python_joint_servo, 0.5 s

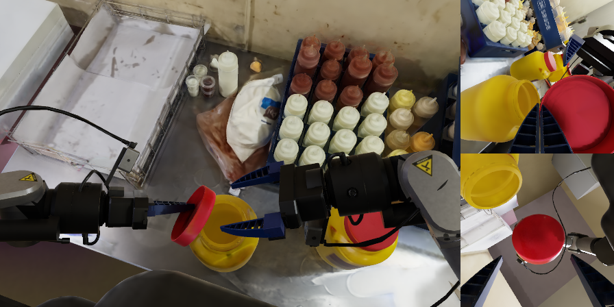R joints -48 -52 34 -101 52 -71 -127, 282 20 372, -35 86 -38, -84 -11 53, 101. L joints 13 86 -23 -132 -10 -22 -31, 267 107 295, 37 -89 -28, -28 -39 87, 1. Camera 133 -23 925, 39 13 -91, 31 -95 0
right.servo_j([-0.837, -0.911, 0.591, -1.761, 0.899, -1.240, -2.216])
right.gripper.move(0.101)
left.servo_j([0.220, 1.503, -0.399, -2.309, -0.170, -0.380, -0.544])
left.gripper.move(0.001)

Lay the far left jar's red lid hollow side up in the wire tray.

right.servo_j([-0.837, -0.911, 0.590, -1.760, 0.898, -1.241, -2.215])
right.gripper.move(0.102)
left.servo_j([0.010, 1.361, -0.445, -2.008, -0.047, -0.089, -0.320])
left.gripper.move(0.000)
